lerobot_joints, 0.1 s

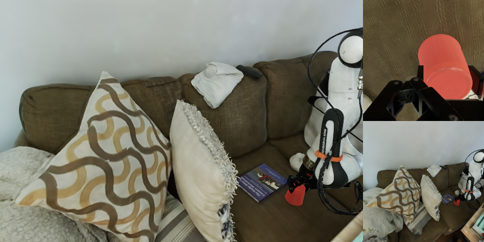R joints -10 61 -6 -143 -7 208 20, 327 -102 235, 5 -5 -100, 45 89 -2, 61. Camera 85 723 1028, 67 -47 -57, -54 -84 6
{"j1.pos": -10.3, "j2.pos": 60.6, "j3.pos": -5.7, "j4.pos": -142.8, "j5.pos": -7.4, "j6.pos": 207.8, "j7.pos": 20.3, "grip.pos": 69}

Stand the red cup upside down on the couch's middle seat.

{"j1.pos": -10.3, "j2.pos": 61.2, "j3.pos": -5.8, "j4.pos": -142.9, "j5.pos": -8.0, "j6.pos": 209.1, "j7.pos": 19.8, "grip.pos": 24}
